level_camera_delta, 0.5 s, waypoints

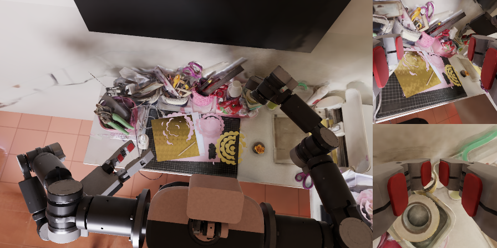R 395 1139 599, 35 77 53, 83 0 -56, 21. L -167 1066 271, 64 24 73, 71 -55 -44, 106. Camera 1296, 1 94 33, 100 -1 0

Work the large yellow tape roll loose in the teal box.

R500507499500500500506 L499499502500500500500
